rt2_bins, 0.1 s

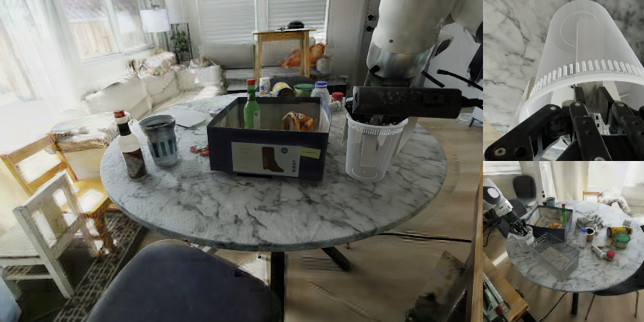R 376 -9 111, 17 -43 -88, 93 37 0, 20. Camera 245 569 339, 59 -64 -49, -76 -65 -6

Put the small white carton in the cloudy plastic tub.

0 129 128 127 129 128 128 156
